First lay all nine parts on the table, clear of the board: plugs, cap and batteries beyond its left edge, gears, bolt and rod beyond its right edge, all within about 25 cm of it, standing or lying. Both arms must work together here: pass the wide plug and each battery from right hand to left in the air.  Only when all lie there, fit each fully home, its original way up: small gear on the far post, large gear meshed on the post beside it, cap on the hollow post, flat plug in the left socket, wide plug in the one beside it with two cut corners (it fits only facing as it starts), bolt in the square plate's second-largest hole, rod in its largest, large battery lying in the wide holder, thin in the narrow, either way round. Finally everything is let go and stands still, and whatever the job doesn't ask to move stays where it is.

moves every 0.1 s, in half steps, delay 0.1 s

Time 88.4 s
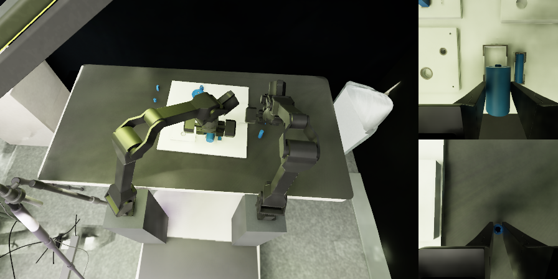C562 R561716390503592539599501490008 L502709367502597523600500491025

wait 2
R500492500 L500500509504500500490
R500488500 L499502517
R499474502 L498504528507498499490
R498462504 L500506533510498498490
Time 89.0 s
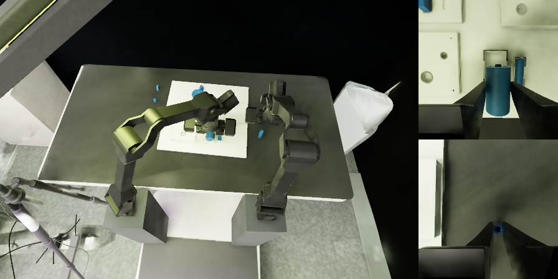C562 R561715389503593538599501490008 L502709370502597525600500492025

R500464504 L502510525509500500490
R501472503 L500512513
R501484503 L499514502
R501492503 L499512497
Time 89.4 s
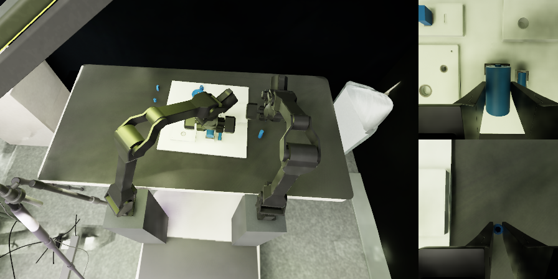C562 R561709390503593538599501490008 L502711374502596529600500492025

R499496502 L500510496497500501490
R499496502 L499510497496500500490
R501496503 L500512500494500499490
L500516500493500501490
